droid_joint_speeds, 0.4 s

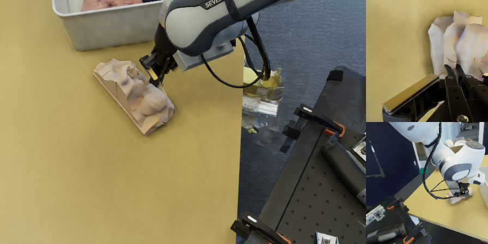R joints -35 58 27 -96 0 152 1, 674 -51 70, 12 35 -93, 33 87 37, 8. Camera 352 368 1006, 21 -35 -91, -86 -52 0

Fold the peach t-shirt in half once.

[0.00, 0.00, 0.00, 0.00, 0.01, 0.00, 0.00, 1.00]
